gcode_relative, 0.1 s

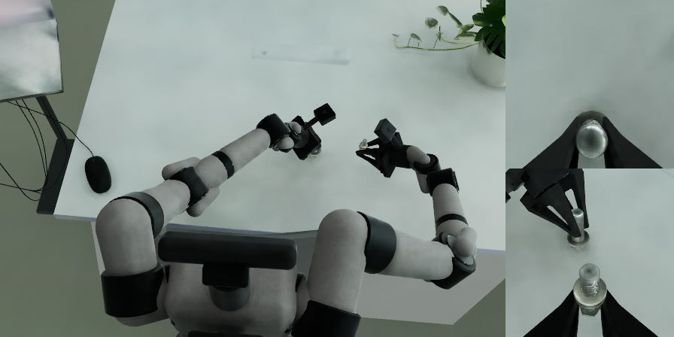R 513 -281 85, 39 79 -47, 90 -44 0, 17. L 551 -165 48, 32 -52 -79, -85 -52 0, 19. Camera -279 -49 1297, 51 3 -86, 6 -100 0

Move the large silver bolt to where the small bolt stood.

T1 G91 G1 X-0.2 Y0.8 Z0.3 A-0.2 B0.1 C-0.2 S0.0
T2 G91 G1 X0.1 Y0.8 Z-1.6 A0.0 B0.0 C0.0 S0.0
